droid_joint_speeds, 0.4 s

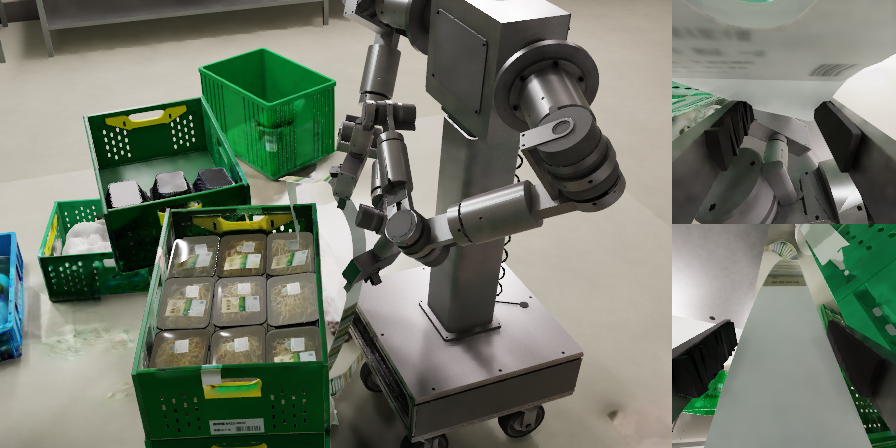R joints 121 -105 -144 -40 -7 97 -44, 222 -119 524, 20 -43 -88, 93 37 3, 66. L joints 37 105 -14 -83 -43 97 -67, 273 -90 843, 8 -30 -95, -60 -78 19, 44. Camera 869 1471 1905, -28 -77 -56, -94 34 0

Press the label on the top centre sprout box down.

[0.00, 0.00, 0.02, 0.00, 0.02, -0.03, -0.01, 0.31, 0.00, 0.00, 0.00, 0.00, 0.00, 0.00, 0.00, 0.61]
